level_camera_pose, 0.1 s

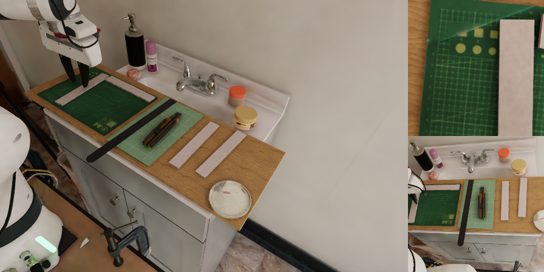R -363 481 719, -2 100 -1, 88 2 -47, 46. Camera 533, 5 70 72, 100 -7 0
R409620430498600499588502453046

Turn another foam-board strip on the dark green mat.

R410625431500600501588500452046
